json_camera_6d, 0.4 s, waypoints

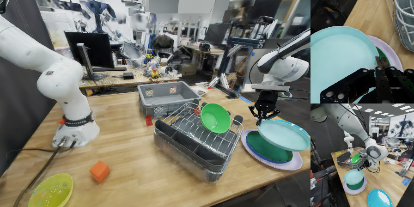R 524 100 629, -41 90 -13, -63 -18 76, 4. Camera 536, 2 -84 -55
{"arm": {"position": [0.524, 0.100, 0.629], "rotation": [-0.663, -0.391, -0.638, -0.626, -0.178, 0.759], "gripper": 0.004}}

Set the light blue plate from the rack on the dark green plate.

{"arm": {"position": [0.516, 0.117, 0.656], "rotation": [-0.641, -0.415, -0.646, -0.622, -0.212, 0.754], "gripper": 0.000}}
